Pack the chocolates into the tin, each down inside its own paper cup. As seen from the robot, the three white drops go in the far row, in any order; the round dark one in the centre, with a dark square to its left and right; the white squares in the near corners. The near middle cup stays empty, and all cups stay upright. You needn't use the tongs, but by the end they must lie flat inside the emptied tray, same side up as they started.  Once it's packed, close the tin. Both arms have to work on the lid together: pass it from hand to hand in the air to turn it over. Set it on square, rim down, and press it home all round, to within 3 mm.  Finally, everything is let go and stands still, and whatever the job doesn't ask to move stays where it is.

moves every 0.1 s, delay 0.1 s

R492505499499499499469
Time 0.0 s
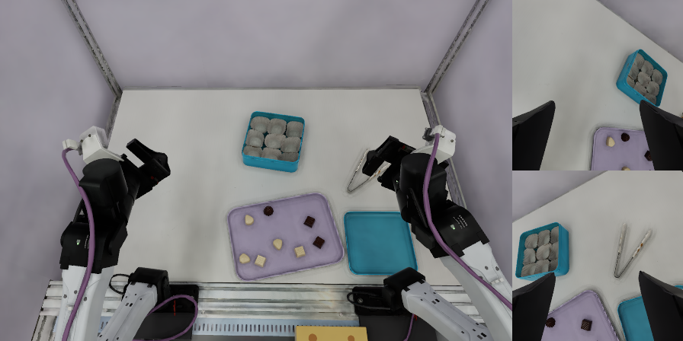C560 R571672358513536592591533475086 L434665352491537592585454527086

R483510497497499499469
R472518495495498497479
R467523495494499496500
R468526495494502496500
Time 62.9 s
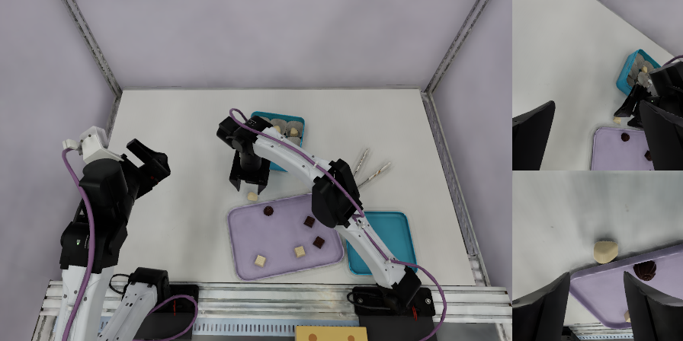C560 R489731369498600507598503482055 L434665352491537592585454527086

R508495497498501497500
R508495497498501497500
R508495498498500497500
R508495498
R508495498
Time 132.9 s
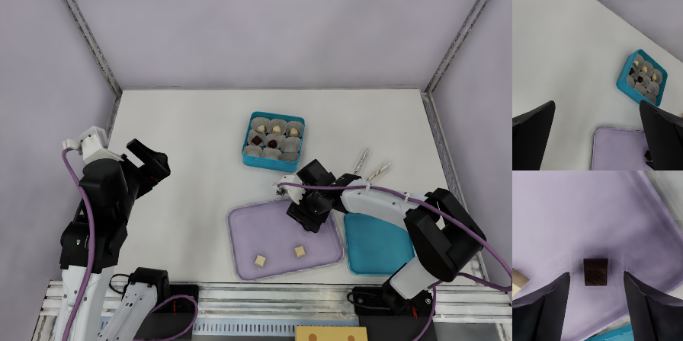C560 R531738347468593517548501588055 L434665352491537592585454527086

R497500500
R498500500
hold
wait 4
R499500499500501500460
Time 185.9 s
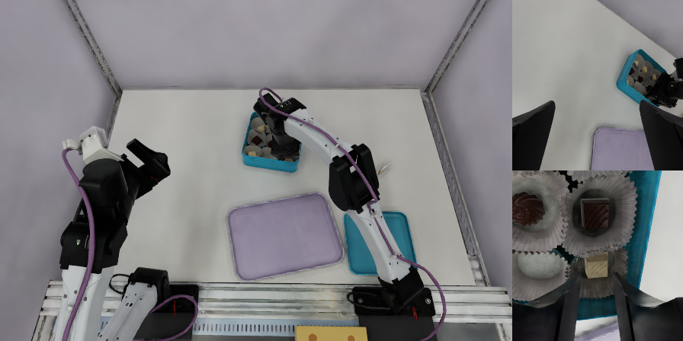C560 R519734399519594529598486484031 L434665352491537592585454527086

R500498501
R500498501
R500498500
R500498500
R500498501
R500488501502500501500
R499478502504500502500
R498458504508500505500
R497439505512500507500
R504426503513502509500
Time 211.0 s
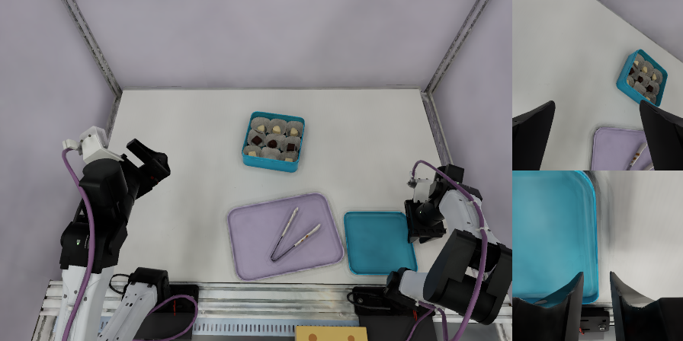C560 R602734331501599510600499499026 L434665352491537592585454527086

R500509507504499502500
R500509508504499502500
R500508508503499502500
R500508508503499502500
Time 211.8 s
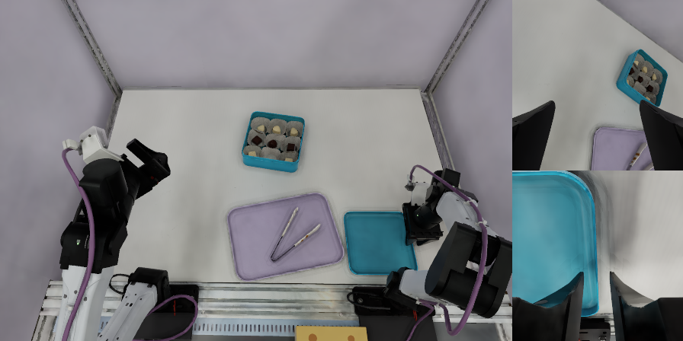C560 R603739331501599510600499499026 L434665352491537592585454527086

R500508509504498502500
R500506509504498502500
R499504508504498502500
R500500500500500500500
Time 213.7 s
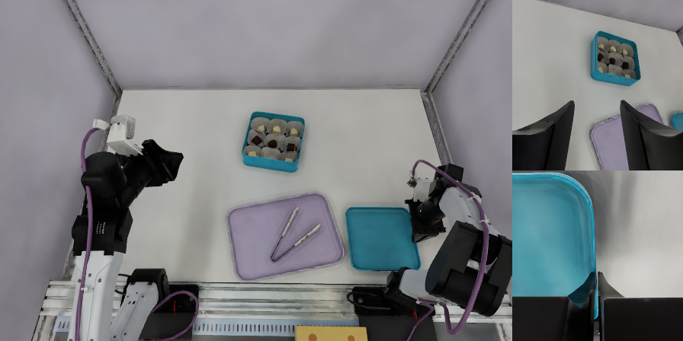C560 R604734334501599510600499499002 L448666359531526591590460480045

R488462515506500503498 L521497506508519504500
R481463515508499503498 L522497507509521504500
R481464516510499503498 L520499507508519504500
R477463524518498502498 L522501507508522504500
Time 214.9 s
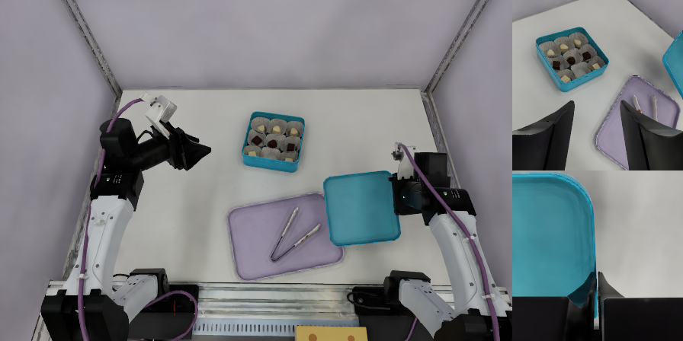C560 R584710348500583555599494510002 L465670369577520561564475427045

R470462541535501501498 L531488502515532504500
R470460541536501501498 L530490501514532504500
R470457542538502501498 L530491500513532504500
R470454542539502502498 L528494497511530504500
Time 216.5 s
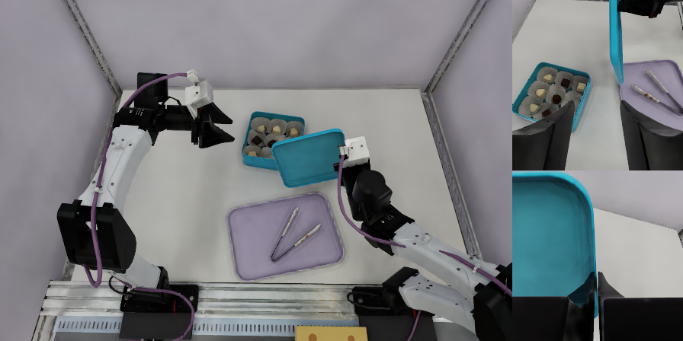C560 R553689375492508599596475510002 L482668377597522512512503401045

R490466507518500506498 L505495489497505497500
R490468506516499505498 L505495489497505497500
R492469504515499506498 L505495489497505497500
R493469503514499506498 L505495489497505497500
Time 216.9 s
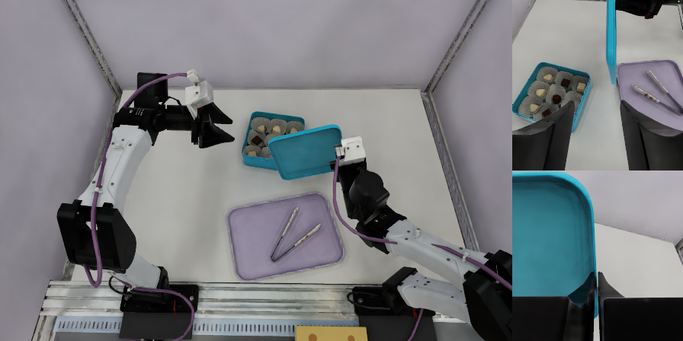C560 R551686378492500600596474508002 L482668377597521512512502401045

R492471503514499506498 L504495490498504497500
R492474502512499505498 L503496493499503498500
R494477501510499505498 L501498496
R496477500509499505498 L501499497
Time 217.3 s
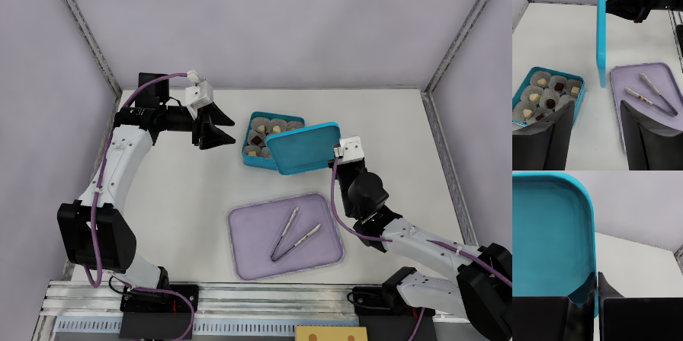C560 R549684379491495600596474507002 L483667375598520509509500400045

R497478500508499506498 L500499498
R497479500508499506498
R497479500508499506498
R497479500508499505498
R497479500508499505498
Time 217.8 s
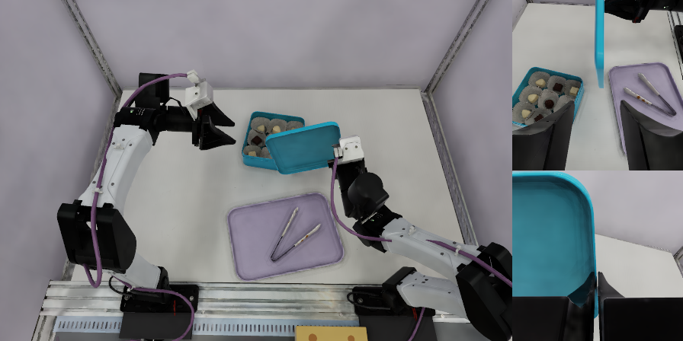C560 R549684379491494599596474507002 L483667374598519508508500400045

R497480500507499505498
R497480500507499505498
R496480500507499505498
R497480500507499505498
R497480500507499505498
R497480500507499505498
R497480500507499505498
R497480500507499505498
R497481500507499505498
R497482499506499505498
R497486499505499504498
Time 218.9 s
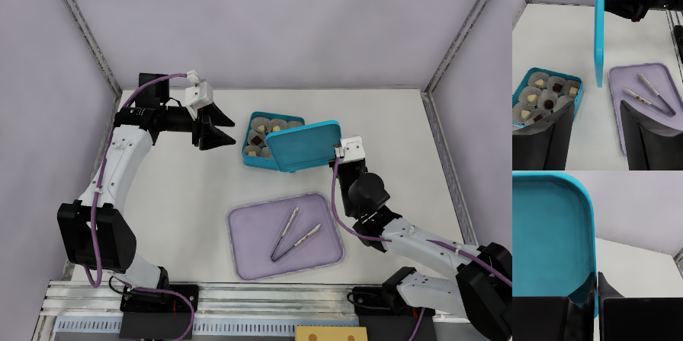C560 R549682379492491599597475506002 L483667374598519508508500400045

R497489499504499503498
R497490500503499502498
R497491500503500502498
R497493500
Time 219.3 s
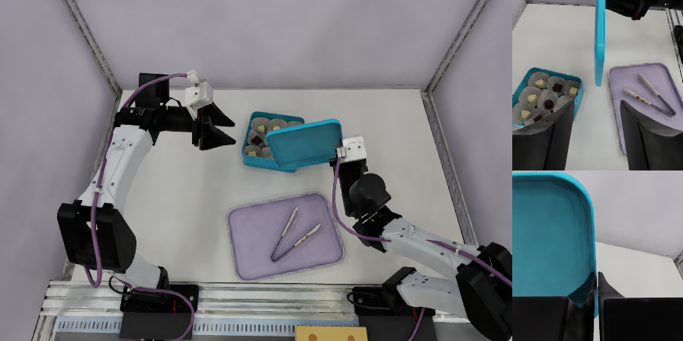C560 R549681379492489599597476506002 L483667374598519508508500400045

R497493500
R498493500
R499495500
R499495500
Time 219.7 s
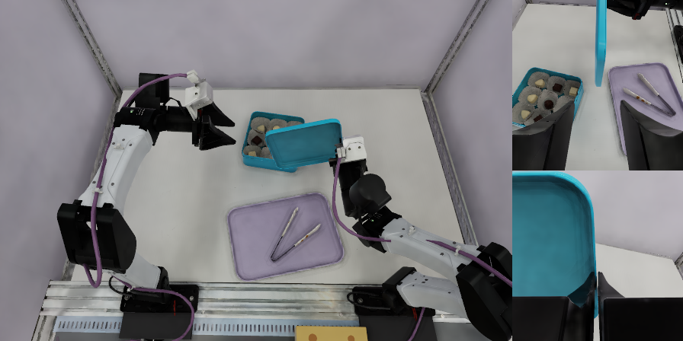C560 R549680379491488599597477506002 L483667374598519508508500400045

R499495500
R499495500 L507500500500500499495
R499495500 L514501499501500499495
R499495500 L527502499502501499500
R499495500 L533506499502500499500
R499496501 L530508504
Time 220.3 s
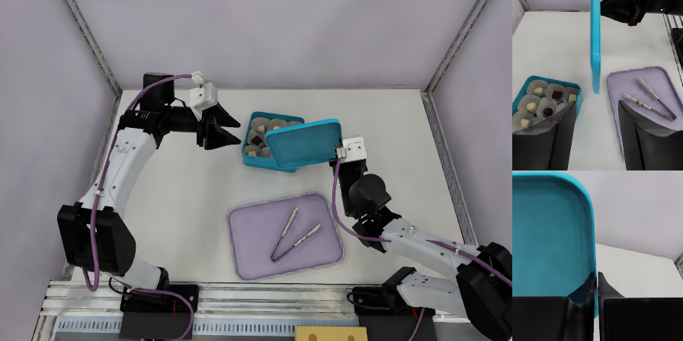C560 R549680378491488599597477506002 L488665372598517504504503400041

R499496501 L524510509501496500500
R499497501 L519508512501494501500
R499498501 L517509511500494501500
R499498501 L514511510499494501500
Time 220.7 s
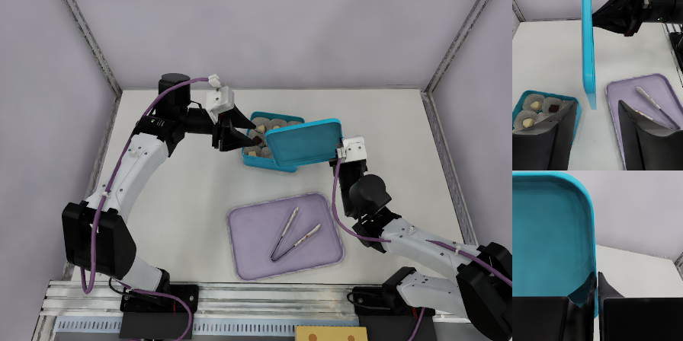C560 R549679378492487599597478505002 L496665371599516502502506400041

R499498501 L512513511498494502500
R499499501 L510514511497494502500
R499499501 L510514511497494502500
R499499501 L511515511497495502500
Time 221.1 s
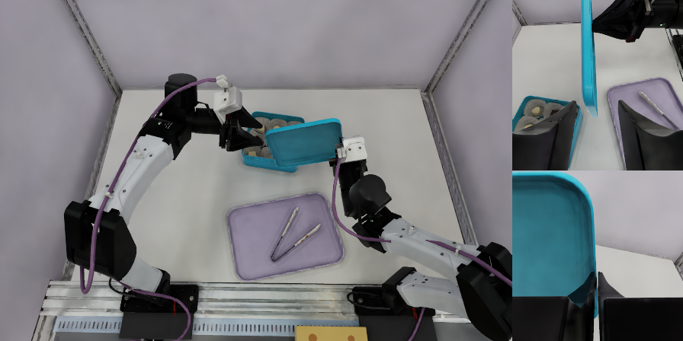C560 R549679378492487599597478505002 L500665371599515503502507400041

R499499501 L508516512497495502500
L507517512496494502500
R499499501 L507518513496494502500
R499499501 L506517512496494502500
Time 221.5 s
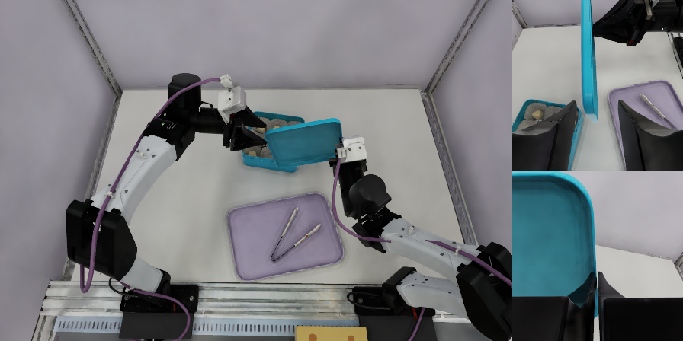C560 R549679378492487599597478505002 L502664372599515503502508400041

R499498501 L505518511496495503500
R499498501 L503519511495495503500
R499498501 L502519511495495503500
R499497501 L502518510496495503500
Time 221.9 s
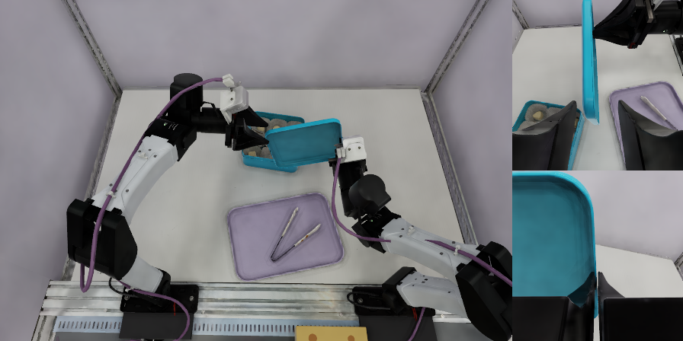C560 R548680378492488599597477505002 L503665372599515504503508400041

R499497501 L502517510496495502500
R499497500 L502517509496495502500
R500497500 L502517509496495502500
R500497500 L501517509496495503500
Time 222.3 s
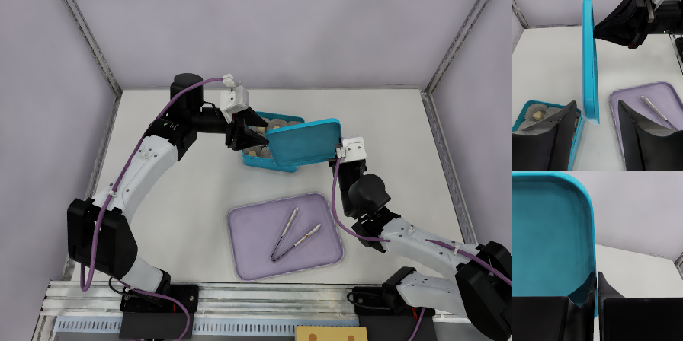C560 R548680378492488599597477505002 L503665372599515504503508400041

R500497500 L502517509496495503500
R500497500 L502517509496496503500
R500497500 L501516509496496502500
R500497500 L501516509496496502500
R500497500 L501516509496496502500
R500497500 L501516509496496502500
R500497500 L501516509496496502500
R500497500 L501516508496496502500
L501512506497496502500
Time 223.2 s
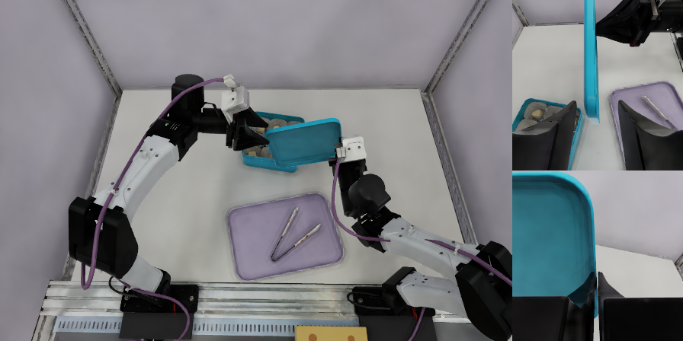C560 R548679379492487599597478505002 L503667373599515505504506400041

L501505504499497501500
L501500502
hold
hold
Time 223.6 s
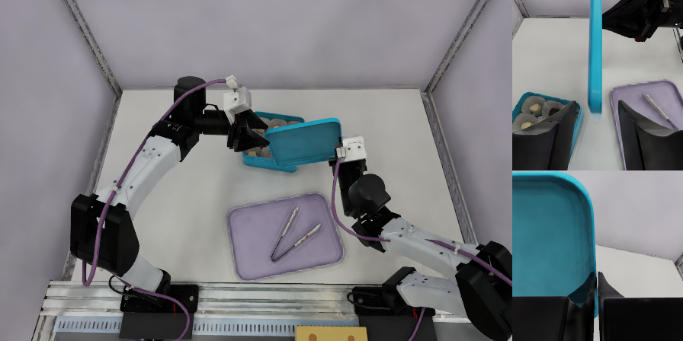C560 R548679379492487599597478505002 L503669374598517507507504400041

hold
hold
hold
hold
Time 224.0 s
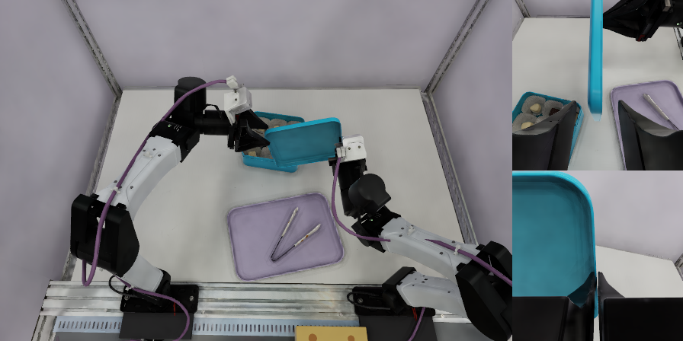C560 R548679379492487599597478505002 L503669374598517507507504400041

hold
hold
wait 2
L501498499501500501500
L502498499
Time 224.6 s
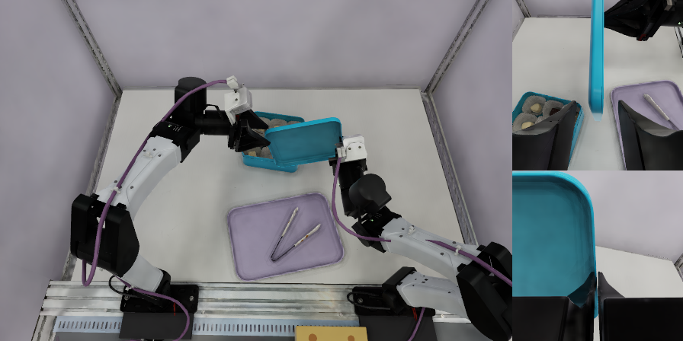C560 R548679378492487599597478505002 L503669374598517508507504400041

L502498499
L501498500
L500498500
L500498500
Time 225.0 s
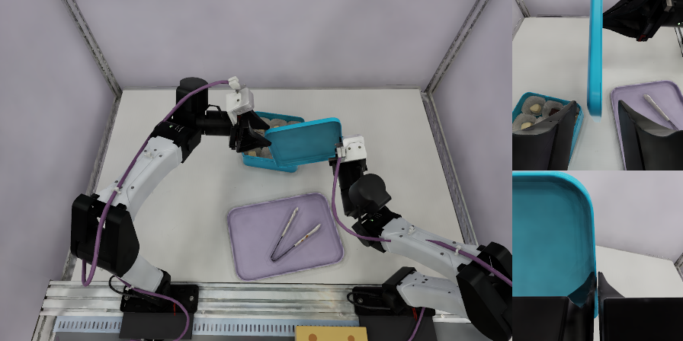C560 R548679379492487599597478505002 L504670374598517508507504400041

L500498500
L499498500
L499498500
L499498500
L499497500
L499497500
L500497501
L500496501
L500496501
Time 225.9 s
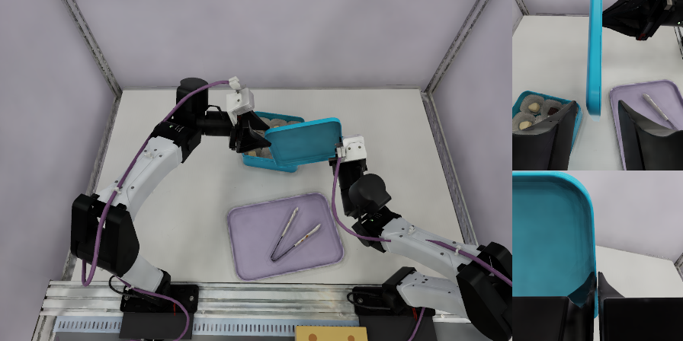C560 R548679379492487599597478505002 L504670374598518508507503400041

L500496501
L500496501
L500496501
L500496501
L500496501
L500496501
L500496501
L500498501
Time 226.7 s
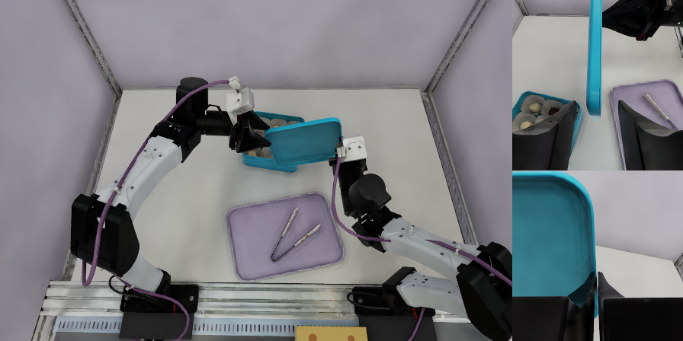C560 R548679378492487599597478505002 L504670374598518508507504400041

hold
hold
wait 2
L500499500500500500460
L500499500500500500460
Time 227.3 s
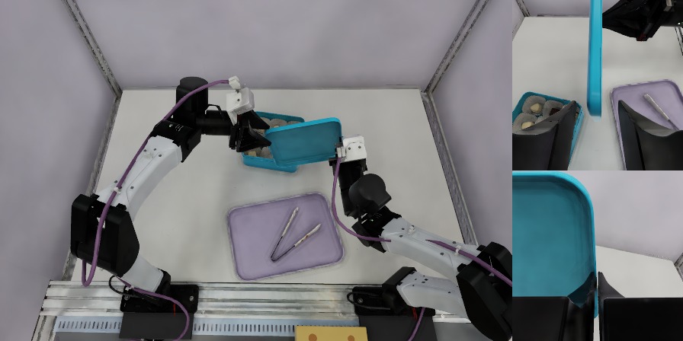C560 R548679378492487599597478505002 L504669374598518508507504400034

L500500500500500500474
L500500500500501500486
L500500500500501500486
L500500500500501500486
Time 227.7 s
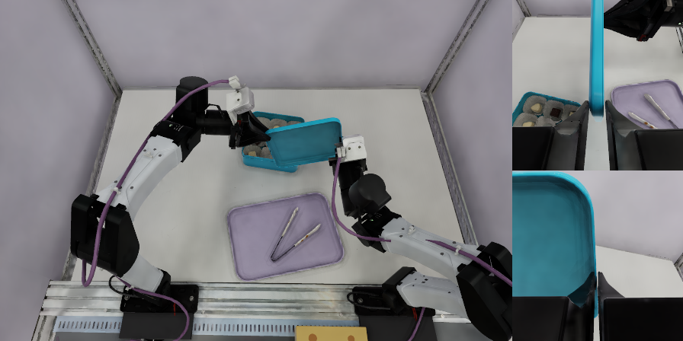C560 R548679379492487599597478505002 L504669374598518508507505400015

hold
hold
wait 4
R500501500500500500528
R500502500500500500528
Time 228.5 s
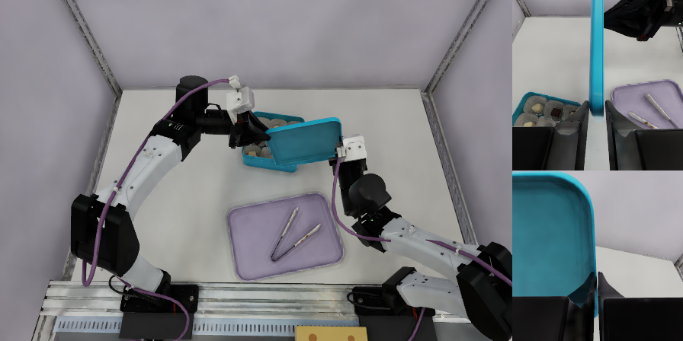C560 R548678379492487599597478505004 L504669374598518508507505400015

R500502500500500500524
R500502500 L500498499
R500503500 L500497498
R500503500 L500497498
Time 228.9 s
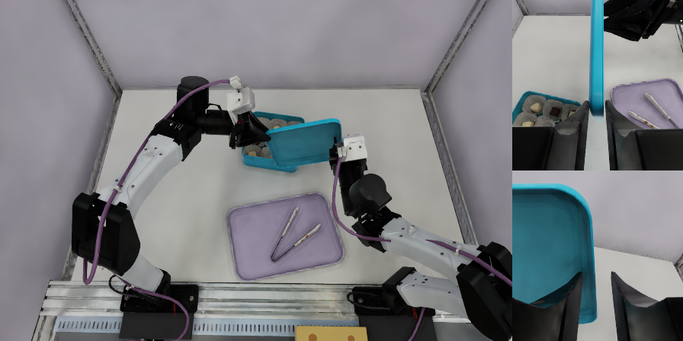C560 R548678379492486599597478505029 L504670374598519507507504400015

R500503500 L500497498
R500503500 L500497499
R500503500 L500497498
R501505492 L500497498
R501506483 L500497498
R503509469 L500497499
R504517458497500498500 L500498499
R507523455496501496500 L500498499
R508528472491496494500 L498501502505500500490
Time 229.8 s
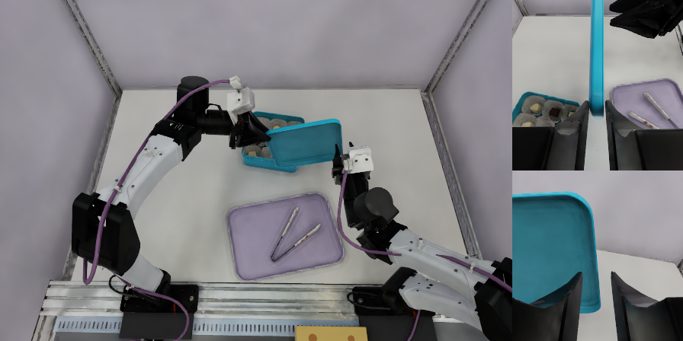C560 R548675369490481598598483507029 L504670374598518507506504400015

R508533488486491492500 L496505505509500501490
R506537505482485490500 L493513510516501501490
R499541512479479490500 L492520513522502502490
R489541517477473491500 L489526517526502503490
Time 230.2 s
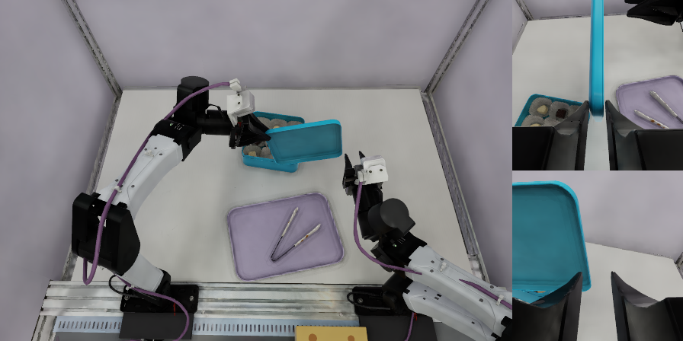C560 R554676365486485598598481511029 L503670375598518507505513401015

R482535517477469494500 L488528519529502503490
R479533517478466496500 L489528520530502503490
R478532515478466498500 L489528520531502502490
R479529512479466499500 L490527520532502502490
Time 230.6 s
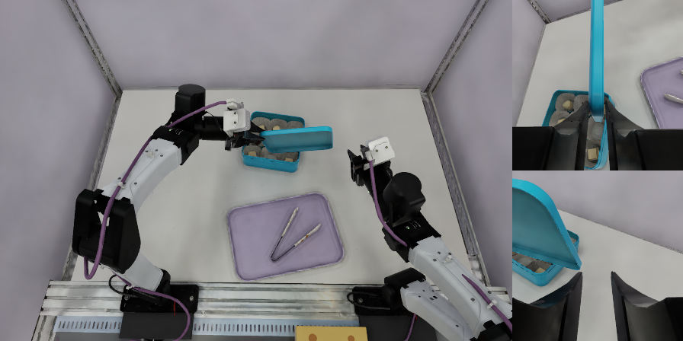C560 R556683373468504595592479532029 L500678380598520510502536407015

R479525510480466500500 L490525520532503502490
R482519509482467500500 L490523520533503502490
R484518510483468500500 L490523520533503502490
R487519508484470499500 L489523519533503503490
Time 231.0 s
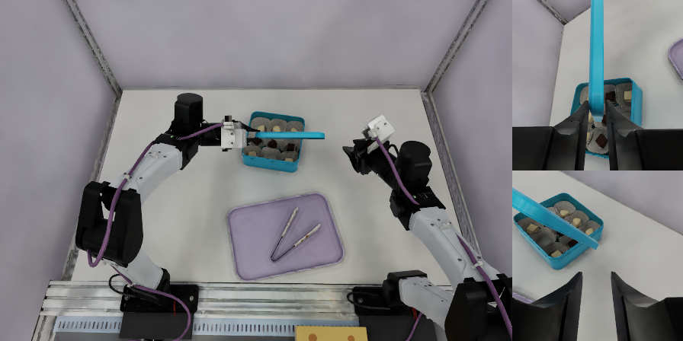C560 R555688381446520582581487557029 L497686386597519513499560420015

R488520504485472499500 L489524518533503503490
R489519500487476499500 L489523518533503503490
R491517497488479500500 L489523517533503502490
R492515494490484500500 L489523517532503502490
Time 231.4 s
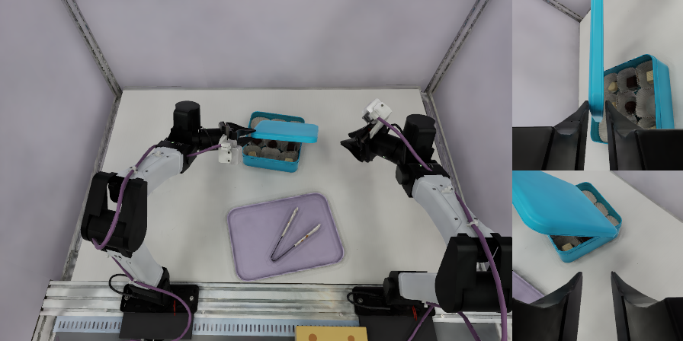C560 R553691387430529566567493574029 L494693391597518515495580440015

R494514493491487500500 L489522517533503502490
R494512491493491501500 L490521515533503503490
R495510491494493501500 L491521513533503503490
R496510492495495501500 L492521510529503502490
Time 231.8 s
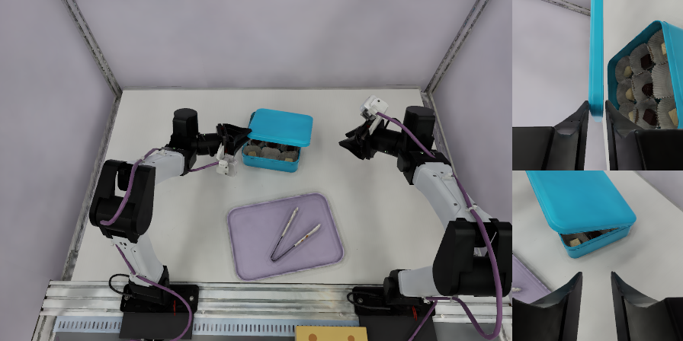C560 R552692387425532558560496580029 L491701397597516518491593464015

R497508493495496501500 L493521507524502501490
R498508494496496501500 L494518504518502501490
R498507495496497501500 L496515501513501501490
R498507495496497501500 L497511499510501500490
